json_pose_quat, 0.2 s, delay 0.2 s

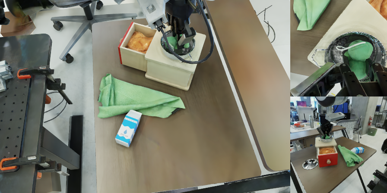R 735 184 139, 10 -6 -99, -27 96 -9, 29. Camera 613 -237 624, 3 46 -89, 100 -6 0
{"arm": {"position": [0.735, 0.184, 0.139], "rotation": [0.043, -0.137, 0.989, -0.038], "gripper": 0.029}}

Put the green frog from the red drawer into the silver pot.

{"arm": {"position": [0.740, 0.184, 0.133], "rotation": [0.057, -0.137, 0.988, -0.039], "gripper": 0.000}}
